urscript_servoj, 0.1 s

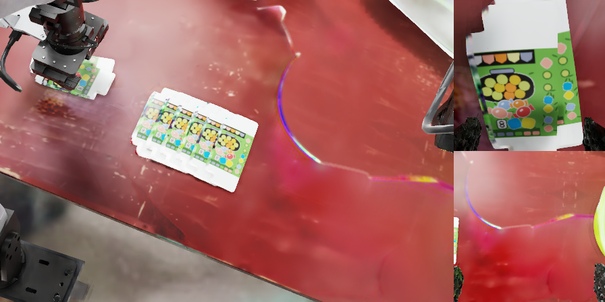R joints -13 77 100 -85 -6 -13, 274 -266 311, 47 0 -88, 2 -100 1, 94. L joints 3 104 66 -50 -3 -85, 323 251 32, 4 5 -100, 100 -5 4, 74. Camera -1 -2 705, 37 -3 -93, 30 -94 15
servoj([-0.2282, 1.3450, 1.7369, -1.4835, -0.0999, -0.2250]) # right
rq_move(0) # right
servoj([0.0505, 1.8088, 1.1512, -0.8660, -0.0551, -1.4761]) # left
rq_move(53) # left

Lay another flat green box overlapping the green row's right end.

servoj([0.0690, 1.8136, 1.1164, -0.8536, -0.0124, -1.5031]) # left
rq_move(51) # left
